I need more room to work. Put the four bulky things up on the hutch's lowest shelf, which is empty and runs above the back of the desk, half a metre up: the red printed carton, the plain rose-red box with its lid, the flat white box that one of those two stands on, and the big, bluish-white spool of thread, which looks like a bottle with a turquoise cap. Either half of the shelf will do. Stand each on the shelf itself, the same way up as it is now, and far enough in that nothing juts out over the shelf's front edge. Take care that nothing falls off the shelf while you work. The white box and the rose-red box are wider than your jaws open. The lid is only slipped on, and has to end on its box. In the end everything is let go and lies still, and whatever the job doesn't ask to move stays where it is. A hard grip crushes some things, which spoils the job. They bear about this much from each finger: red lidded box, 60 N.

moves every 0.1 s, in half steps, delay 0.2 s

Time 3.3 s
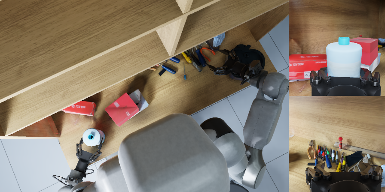C581 R576781344439560552566502575090e600761217 L442809255532520593595496468079e461740130

hold
hold
hold
hold
L500470500
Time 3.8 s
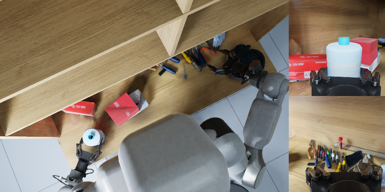C581 R576781344439560552566502575090e600761217 L442809255532520593595496468079e462740129

L502442501
L519406519508510496490
L532388537513518492490
L547372548518528491490
L557368550522536493490
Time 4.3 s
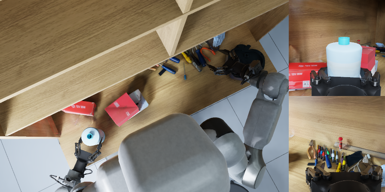C581 R576781344439560552566502575090e600761217 L444797256536517592593494464079e459736127

L564364548523542495490
L568366541522544497490
L574364532523544502490
L576364525521544505490
